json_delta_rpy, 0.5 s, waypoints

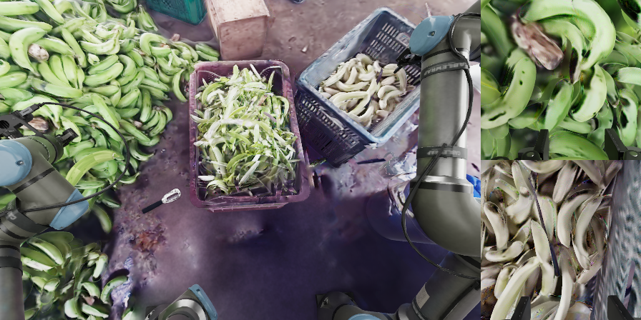R 772 -560 319, 11 -2 -99, -66 -75 -6, 71. L 581 552 310, 51 35 -79, 60 -80 3, 56. Camera 292 53 925, 32 -5 -95, -6 -100 3

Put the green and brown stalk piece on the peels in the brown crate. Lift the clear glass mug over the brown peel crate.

{"right": {"position": {"x": -14.9, "y": -1.8, "z": 16.9}, "rotation": {"roll": -1.0, "pitch": 1.6, "yaw": 3.5}, "grip": 0.91}, "left": {"position": {"x": 4.6, "y": 13.7, "z": 14.6}, "rotation": {"roll": -10.4, "pitch": -16.3, "yaw": 21.4}, "grip": 0.64}}
